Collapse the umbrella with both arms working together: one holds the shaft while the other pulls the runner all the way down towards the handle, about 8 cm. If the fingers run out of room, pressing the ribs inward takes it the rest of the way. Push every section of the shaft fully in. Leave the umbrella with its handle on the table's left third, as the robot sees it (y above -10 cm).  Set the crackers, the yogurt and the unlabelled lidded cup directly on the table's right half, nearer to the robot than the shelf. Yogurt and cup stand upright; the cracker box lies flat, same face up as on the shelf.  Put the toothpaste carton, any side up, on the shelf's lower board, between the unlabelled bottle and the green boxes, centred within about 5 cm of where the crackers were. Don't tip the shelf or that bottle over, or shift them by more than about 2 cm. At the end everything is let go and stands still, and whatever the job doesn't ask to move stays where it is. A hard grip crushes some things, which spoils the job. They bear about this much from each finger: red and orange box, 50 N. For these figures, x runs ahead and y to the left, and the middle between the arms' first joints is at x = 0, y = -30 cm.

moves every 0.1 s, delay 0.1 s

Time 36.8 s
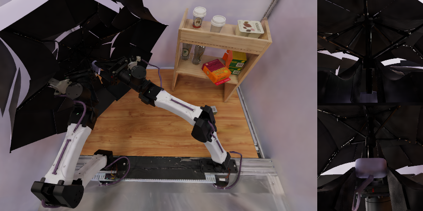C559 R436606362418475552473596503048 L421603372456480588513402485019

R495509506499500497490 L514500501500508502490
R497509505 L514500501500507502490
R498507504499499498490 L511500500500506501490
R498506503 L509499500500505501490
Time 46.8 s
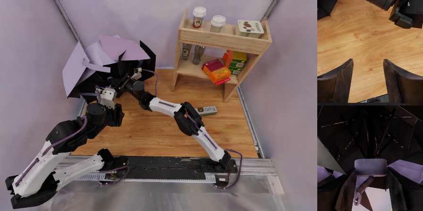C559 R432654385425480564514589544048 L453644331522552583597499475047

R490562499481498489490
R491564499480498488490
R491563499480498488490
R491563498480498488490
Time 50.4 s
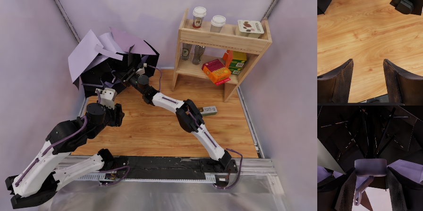C559 R437649393425478562498595532048 L453644331522551583597499475047

R483525471467479504490
R484529473467479503490
R484534474467479502490
R484540475468480501490
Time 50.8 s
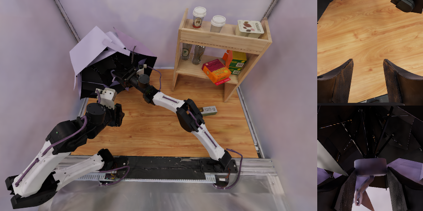C559 R437648391421479557485598514049 L453644331522551583597499475047

R484546476470481500490
R484552477474483498490
R485558478478485497490
R486557480481488495490
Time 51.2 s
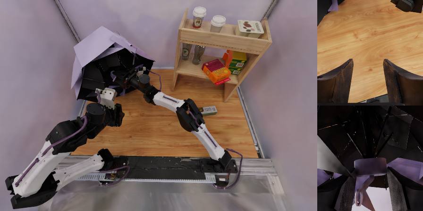C559 R437648390417481553475597496049 L453644331522551583597499475047

R486561482483489493490
R485564483484490491490
R484566484484490490490
R484567484485490488490
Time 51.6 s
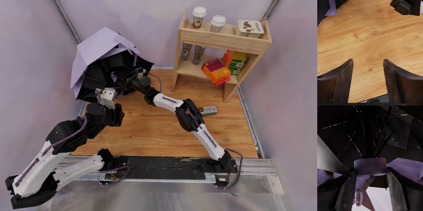C559 R438649389417477551469595492049 L453644331522551583597499475047

R483569484485490487490
R483568484486491486490
R483571484485491486490
R483571485486491485490
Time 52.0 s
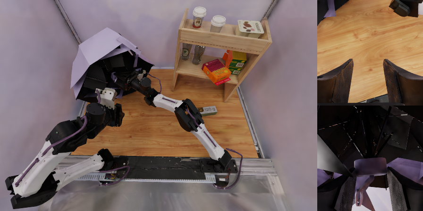C559 R438650388417475551466594490049 L453644331522551583597499475047

R482570485486491485490
R482570485486491484490
R482569485486491483490
R482569486486491483490
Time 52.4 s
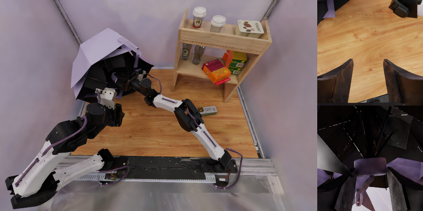C559 R438650388418474550465593490049 L453644331522551583597499475047

R482569485486491483490
R482571486486491484490
R482571486486491483490
R482571486486491483490
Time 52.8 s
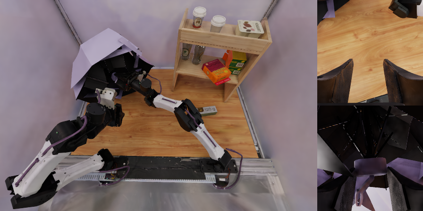C559 R438650388418473550464593489049 L453644331522551583597499475047

R482570486486492482490
R482570486486492482490
R482570487486492482490
R481569487486492482490
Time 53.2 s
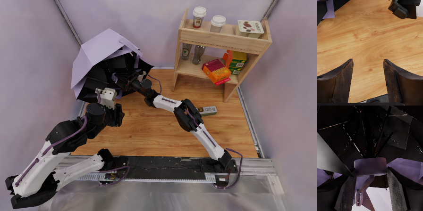C559 R438651388418473550463592489049 L453644331522551583597499475047

R481569487486492482490
R481569487486492482490
R481569487486492482490
R481569487486492482490
R481569487486492482490
R481569487486492482490
R481569487486492482490
R500500500500500500490
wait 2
R498504500
R498504500
R498504500
R498504500
R499504500
R499504500
R498504500499500499505
R499504500
R499504500
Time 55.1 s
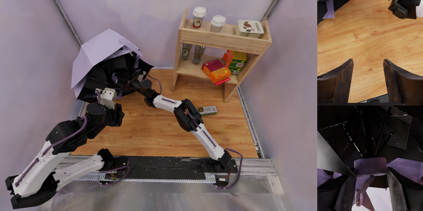C559 R438651388418473550463592489049 L453644331522551583597499475047

R499504500
R499504500
R499503500499500499515
R499503499499500499515
R503503494500500499513
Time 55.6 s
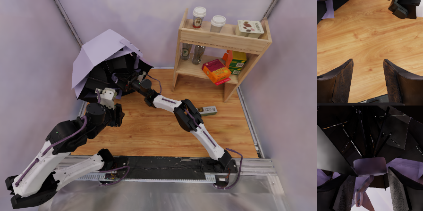C559 R438654389417476550465593487057 L453644331522551583597499475047

R510486487504500504500
R519465477509500509500
R526440471513500514500
R523414475518500518505
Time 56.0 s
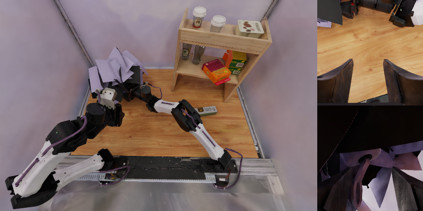C559 R438676387415496552479594473064 L453644331522551583597499475047

R516397480520499520505
R509388486522499522500
R509389488522500522500
R509390489522500522500
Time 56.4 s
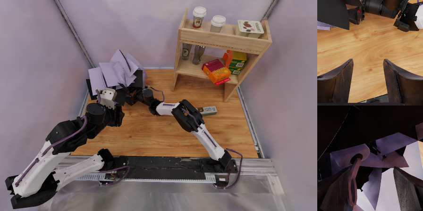C559 R442681384415501552482594470068 L453644331522551583597499475047

R509390490522500522500
R509394490521500521500
R509406492519501519500
R508422493516501517500
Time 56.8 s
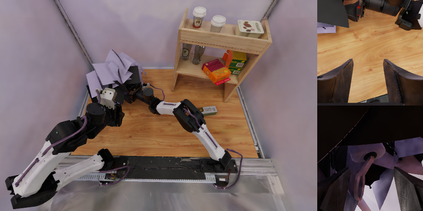C559 R442671383415493552477594476069 L453644331522551583597499475047

R516444483513500514500
R524466473509500511500
R524481474507500508500
R527497473503501504506
